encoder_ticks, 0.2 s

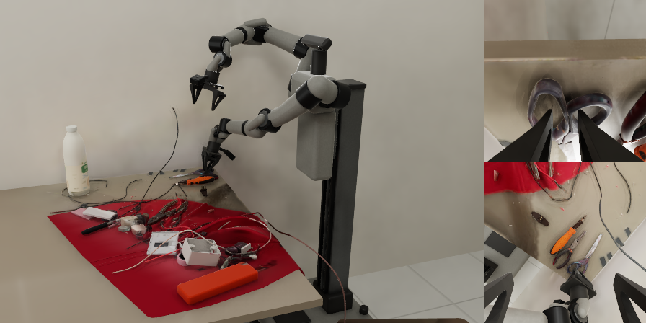R joints -106 53 -82 -104 106 68 11, 401 -151 360, 31 3 -95, 60 -78 17, 89. L joints -18 -44 -74 -36 -94 -13 -76, 347 -330 15, 33 2 -94, 1 100 3, 21. Camera 919 1698 820, -32 -88 -34, -94 34 0
846,2652,1119,866,3254,2824,2171,89,1844,1549,1201,1636,984,1897,1188,21

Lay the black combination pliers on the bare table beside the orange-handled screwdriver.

846,2652,1119,866,3254,2824,2171,89,1842,1546,1203,1636,986,1894,1184,22
